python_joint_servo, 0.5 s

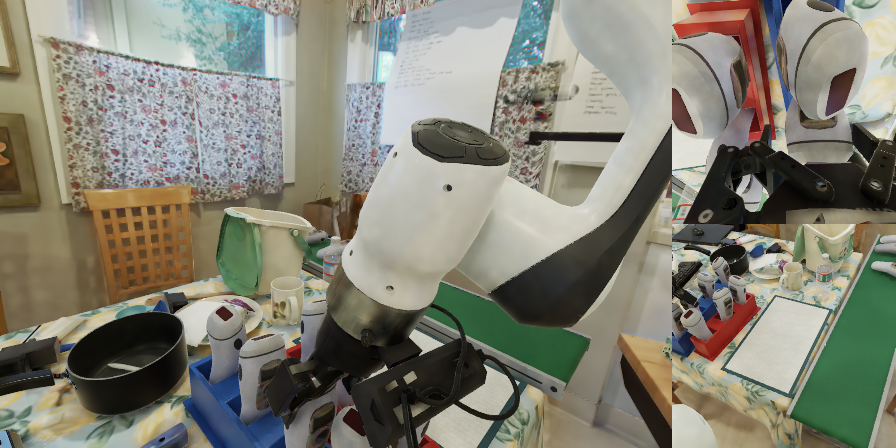R joints 22 31 0 -118 -52 160 101, 598 229 156, 37 -14 -92, 49 87 7, 84. Camera 456 521 471, 39 -88 -27, -91 -41 4
arm.servo_j([0.377, 0.547, -0.007, -2.058, -0.912, 2.793, 1.770])
arm.gripper.move(0.084)

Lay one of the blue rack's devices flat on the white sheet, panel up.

arm.servo_j([0.383, 0.591, -0.020, -2.021, -0.922, 2.809, 1.782])
arm.gripper.move(0.080)
